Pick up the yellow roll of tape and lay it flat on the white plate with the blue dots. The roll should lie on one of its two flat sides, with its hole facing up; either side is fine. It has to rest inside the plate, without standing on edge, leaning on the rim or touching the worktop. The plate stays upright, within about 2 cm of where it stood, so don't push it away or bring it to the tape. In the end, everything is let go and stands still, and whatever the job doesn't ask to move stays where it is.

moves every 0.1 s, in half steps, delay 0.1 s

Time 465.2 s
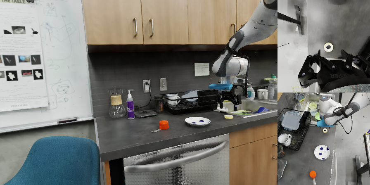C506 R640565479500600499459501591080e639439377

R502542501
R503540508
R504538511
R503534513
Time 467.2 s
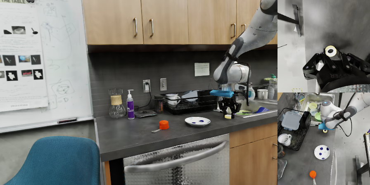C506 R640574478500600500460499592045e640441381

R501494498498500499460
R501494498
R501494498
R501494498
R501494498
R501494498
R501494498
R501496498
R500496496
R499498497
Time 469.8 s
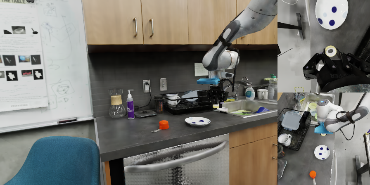C506 R614554471500600499460501592045e633433367

R431502464
R421506461
R436508466
R434514467
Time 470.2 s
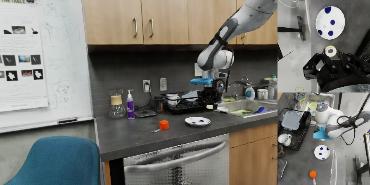C506 R604554467500600499461501592045e631433366

R433520469
R427526468
R436524475
R444532481
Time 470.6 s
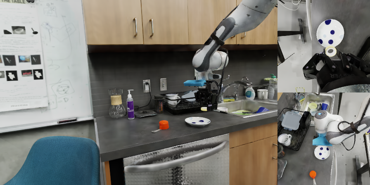C506 R594555462501600498461502592045e629432365

R455538487
R463542493
R467542495
R470538498
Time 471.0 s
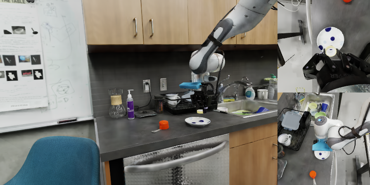C506 R588558459501600498461502592045e627433365

R473534500
R475530501
R476528499
R476526499
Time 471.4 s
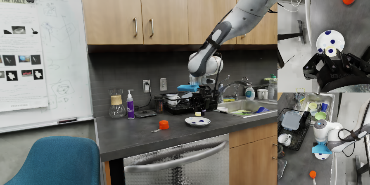C506 R585561458502600498461502592045e626434367

R476526499
R481524502
R486522502
R489518504
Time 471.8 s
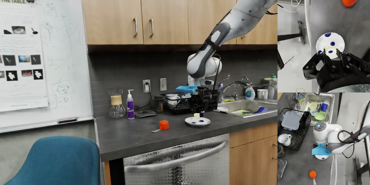C506 R582562457502600498461502592045e626434368

R491516505
R491516505
R491516505
R494514504
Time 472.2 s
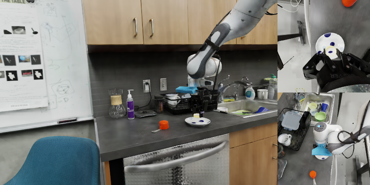C506 R582563457501600499461501592045e626434368

R497510501
R499504502
R504500502
R504498502
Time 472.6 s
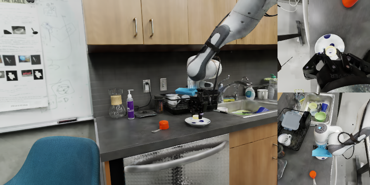C506 R581565457501600501460500592045e625435369

hold
hold
hold
hold
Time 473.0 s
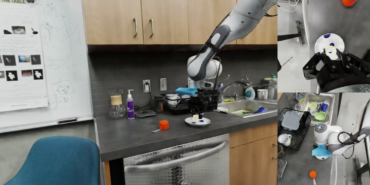C506 R581565458501600501460500592045e625435369

R501504498
R501510498
R503512499
R503516499
R502520501
R502518501
R501520503
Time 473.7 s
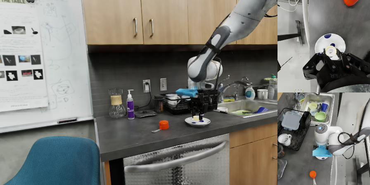C506 R581566457501600501460499592045e625435369

R501522503
R501518503
R501520503
R501520503
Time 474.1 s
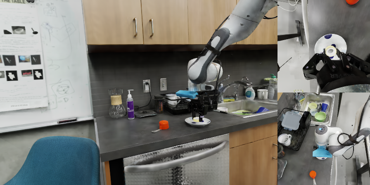C506 R581569457500600501460500592045e625436371

R501520503
R503520504
R503518504
R503518504
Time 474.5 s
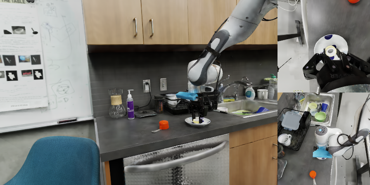C506 R581571457500600501460500592045e625436372

R503514504
R504510504
R505506503
R505506503
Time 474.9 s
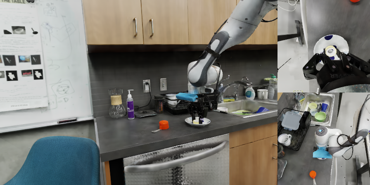C506 R581572457500600501460499592045e625437373

R505506503
R505506503
R505506503
R504506502
R502506501
R500506500
R498506499
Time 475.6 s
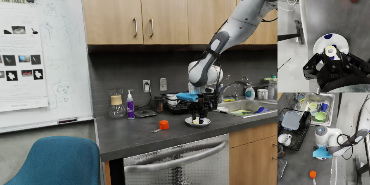C506 R582572458500600501460499592045e625437373

R500500500
hold
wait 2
R500500500500500500523
R500498500500500500523
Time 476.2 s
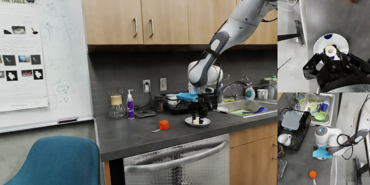C506 R582572458500600501460499592045e625437373

R500496500500500500523
R498492499500500500516
R496460500500500500524
R496428500502500501517
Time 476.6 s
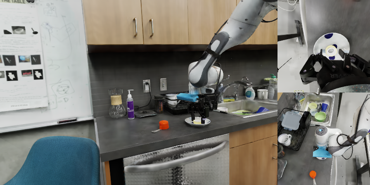C506 R582573458501600501461500592070e625436372

R496382500500500500515
R496344496500500500506
R494366490
R490404484
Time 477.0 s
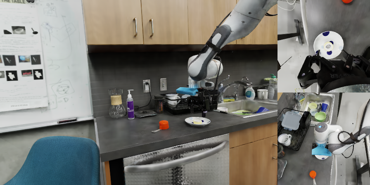C506 R583561460502600503462498592086e626434368

R489448481494496504500
R489478481492496503500
R491490487494496504500
R494492495
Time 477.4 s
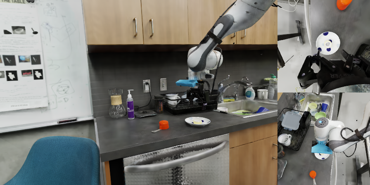C506 R582553458501600502461498592086e627431362

R496492500
R499492502
R501494503
R504498502
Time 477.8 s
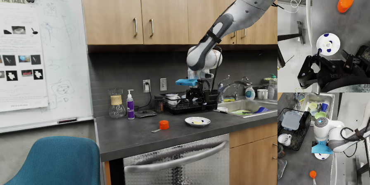C506 R581552457500600501460499592086e627431362

R504500502
hold
hold
hold
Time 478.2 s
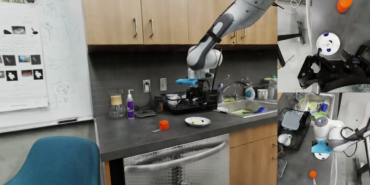C506 R582552458500600501460499592086e627431362

hold
hold
hold
hold
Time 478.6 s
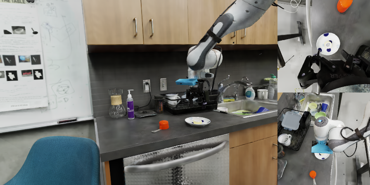C506 R582552458500600501460499592086e627431362

hold
hold
hold
hold
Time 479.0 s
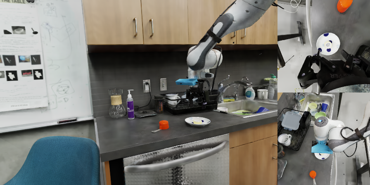C506 R582552458500600501460499592086e627431362

hold
hold
hold
hold
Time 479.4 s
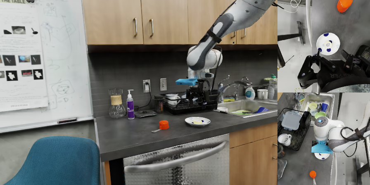C506 R582552458500600501460499592086e627431362

done
